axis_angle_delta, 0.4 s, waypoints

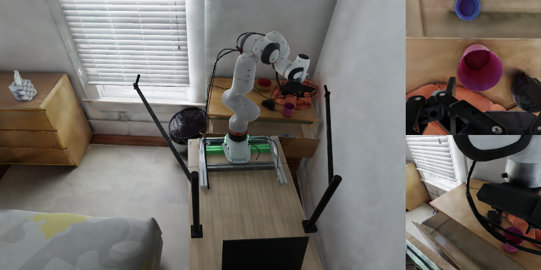R 289 -408 147, 5 0 -100, 12 99 1, 89. Camera -1206 252 1310, 71 -2 -71, -3 -100 0

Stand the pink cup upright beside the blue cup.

position: 1.0 -0.9 -0.4; rotation: -0.31 0.91 0.29 1.9
